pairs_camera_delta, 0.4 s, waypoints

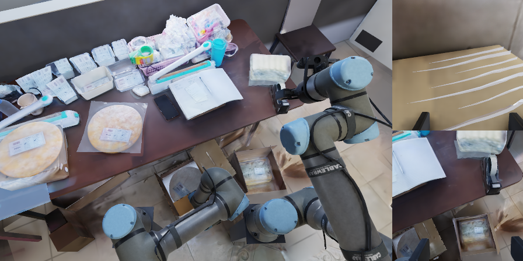R 340 -117 809, -1 2 100, 100 -2 1, 87. L 35 528 1573, -46 19 87, -83 26 -49, 87. Camera 1074, 0 -47 -88

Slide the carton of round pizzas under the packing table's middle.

R: grip=+1 | L: position x=-5 y=-11 z=+1 rotation rx=+1.0 ry=-0.1 rz=+0.0 grip=-1
